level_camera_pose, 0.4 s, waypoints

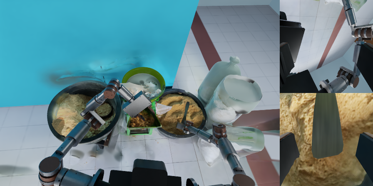R 466 1510 680, 19 80 56, 94 0 -33, 61. L 75 901 468, 66 70 -28, 75 -56 36, 66. Camera 1741, 2 82 57, 100 -3 0
R616878420519580556594500467061 L519725367566570472575444536066

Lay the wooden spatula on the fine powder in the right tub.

R617859414520580557594500467060 L519725367566570472575444536067
